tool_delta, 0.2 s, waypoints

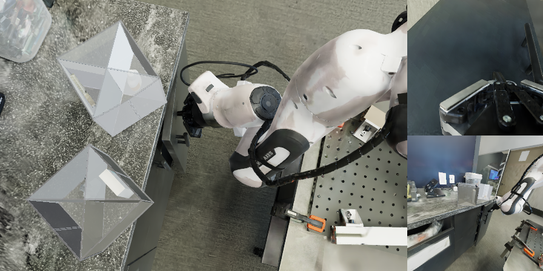R -56 961 264, -52 84 18, -4 18 -98, 2. Camera 1208, 0 98 21, 100 0 0

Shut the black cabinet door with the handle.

R491499513501497508501
